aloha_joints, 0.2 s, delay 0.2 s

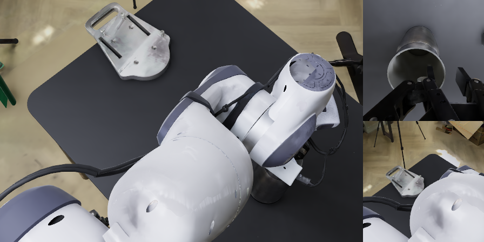R joints -6 12 12 -124 -2 136 -5, 555 60 242, 0 1 -100, -20 98 1, 36. Camera 199 -67 1169, 25 29 -92, 76 -65 0
[-0.110, 0.209, 0.217, -2.168, -0.032, 2.371, -0.081, 0.41]

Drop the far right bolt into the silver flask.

[-0.039, 0.213, 0.272, -2.049, -0.035, 2.272, 0.044, 0.41]
